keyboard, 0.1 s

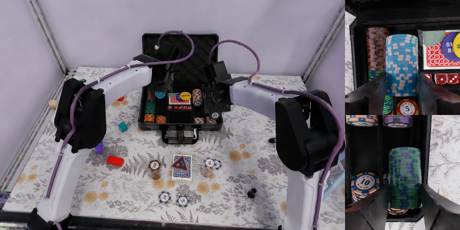R 160 634 569, 5 78 63, 100 -9 2, 39. L -45 603 647, -2 72 70, 100 6 -4, 39. Camera 712, 0 76 65, 100 0 0

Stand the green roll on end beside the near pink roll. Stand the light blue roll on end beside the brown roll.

R> a2 r19 w7 i3 j1 x39 L> r9 w3 i1 l1 x39
